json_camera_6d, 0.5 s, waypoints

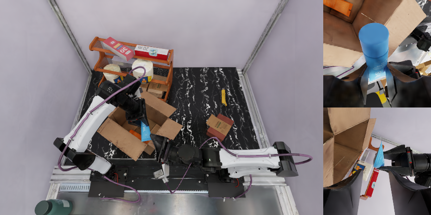R -31 134 734, -89 -18 43, -35 -35 -87, 44. L -80 71 767, 41 42 81, 91 -26 -32, 30. Camera 975, -2 -51 -86
{"right": {"position": [-0.031, 0.134, 0.734], "rotation": [-0.306, 0.920, -0.245, -0.347, -0.348, -0.871], "gripper": 0.044}, "left": {"position": [-0.080, 0.071, 0.767], "rotation": [-0.079, -0.871, 0.486, 0.910, -0.263, -0.322], "gripper": 0.030}}

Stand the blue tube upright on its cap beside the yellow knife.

{"right": {"position": [-0.054, 0.126, 0.736], "rotation": [-0.320, 0.922, -0.218, -0.319, -0.322, -0.891], "gripper": 0.044}, "left": {"position": [-0.073, 0.071, 0.759], "rotation": [-0.049, -0.880, 0.473, 0.887, -0.255, -0.384], "gripper": 0.000}}
